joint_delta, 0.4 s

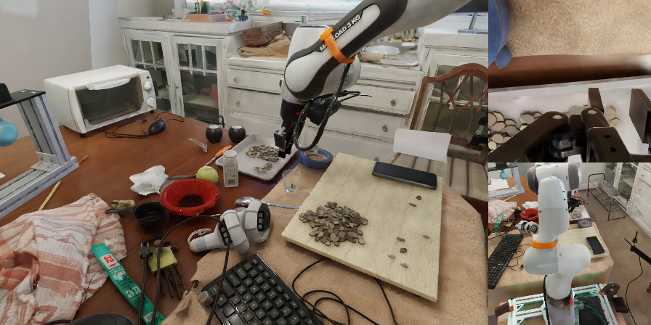R joints -4 34 -11 -101 11 142 -16, 676 -167 93, 13 -1 -99, 10 100 0, 27. Camera 382 535 501, 46 -73 -51, -85 -53 0

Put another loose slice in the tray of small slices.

R518365476284471576496501
